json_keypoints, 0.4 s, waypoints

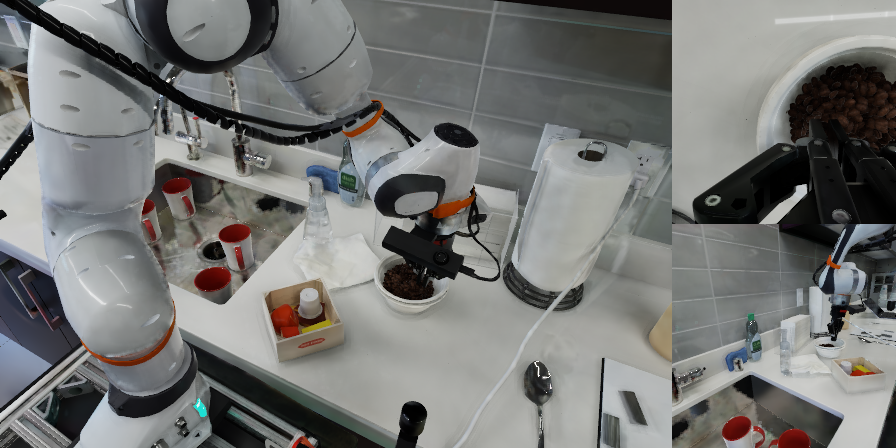R 439 -280 79, 7 5 -100, 4 100 5, 9. Camera -196 -444 733, 67 39 -63, 50 -86 0
{"arm": {"points": [430.9, -285.4, 198.7, 438.5, -294.1, 78.4, 439.6, -265.5, 79.9]}}

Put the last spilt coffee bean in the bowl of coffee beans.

{"arm": {"points": [428.5, -273.6, 198.7, 438.2, -280.9, 78.9, 438.7, -260.9, 79.4]}}
